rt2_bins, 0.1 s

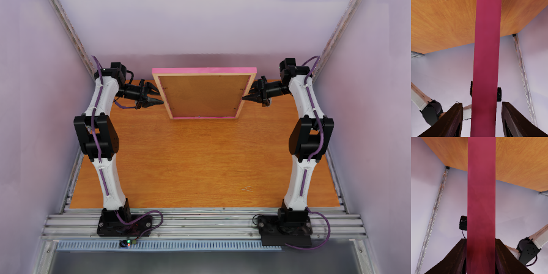R 453 -158 246, 10 90 -42, -97 -2 -26, 20. L 452 180 228, 10 -90 -42, 98 1 21, 34. Camera -163 4 967, 51 -1 -86, 0 -100 1

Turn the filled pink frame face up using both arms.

0 128 128 128 128 128 128 255 128 128 128 128 128 128 162
